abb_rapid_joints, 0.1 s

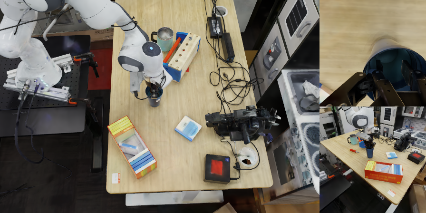R joints -9 27 -4 -129 5 157 -19, 522 -131 92, 0 0 -100, 0 100 0, 36. Camera 508 -780 1244, 3 45 -89, 100 -6 0
MoveAbsJ [-9.2,27.0,-4.3,-129.0,4.9,157.0,-19.3], vmax, fine, tool0;
g_MoveTo 36.0;

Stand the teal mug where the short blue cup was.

g_MoveTo 36.7;
